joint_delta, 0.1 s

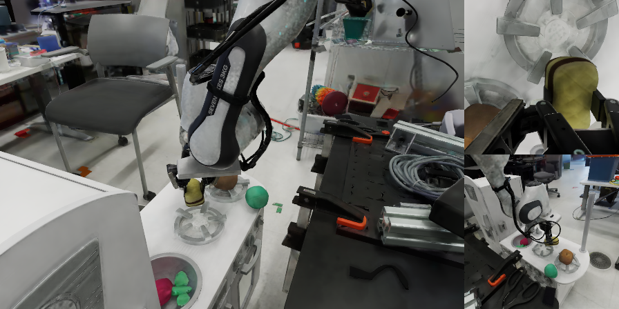R joints 7 73 -7 -90 11 174 44, 655 -7 80, 20 -6 -98, 73 67 11, 42. Camera 291 522 598, 36 -76 -54, -90 -43 0

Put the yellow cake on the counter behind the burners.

R501474499466497497494460
